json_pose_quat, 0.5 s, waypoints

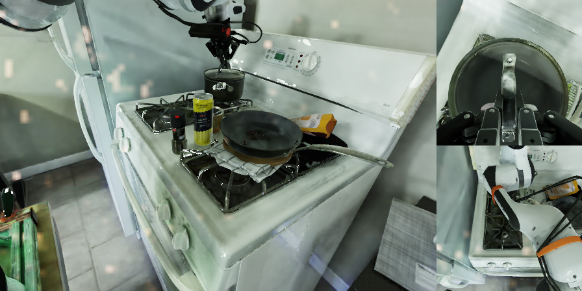R 791 310 170, 35 12 -93, 38 -93 2, 16. Camera 231 -365 341, 53 66 -53, 79 -61 4
{"arm": {"position": [0.791, 0.310, 0.170], "rotation": [0.027, -0.963, -0.190, -0.188], "gripper": 0.016}}

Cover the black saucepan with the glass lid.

{"arm": {"position": [0.790, 0.308, 0.164], "rotation": [0.036, -0.965, -0.184, -0.184], "gripper": 0.000}}
